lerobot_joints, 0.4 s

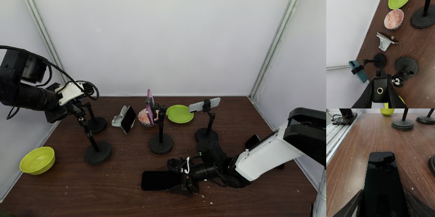R joints 51 110 36 36 -31 -22, 189 -28 14, 2 85 -53, 100 -2 1, 71. L joints -18 69 71 -49 0 50, 320 299 253, 64 -21 -74, -73 -44 -52, 25. Camera -88 6 583, 77 0 -63, 0 -100 0
{"right_j1.pos": 51.3, "right_j2.pos": 110.4, "right_j3.pos": 36.2, "right_j4.pos": 36.3, "right_j5.pos": -31.0, "right_j6.pos": -22.3, "right_grip.pos": 76, "left_j1.pos": -18.2, "left_j2.pos": 69.2, "left_j3.pos": 70.6, "left_j4.pos": -48.6, "left_j5.pos": -0.4, "left_j6.pos": 50.3, "left_grip.pos": 26}

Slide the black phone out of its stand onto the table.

{"right_j1.pos": 51.3, "right_j2.pos": 110.4, "right_j3.pos": 36.3, "right_j4.pos": 34.9, "right_j5.pos": -31.2, "right_j6.pos": -22.1, "right_grip.pos": 33, "left_j1.pos": -18.3, "left_j2.pos": 69.5, "left_j3.pos": 70.8, "left_j4.pos": -49.4, "left_j5.pos": -1.2, "left_j6.pos": 50.9, "left_grip.pos": 0}
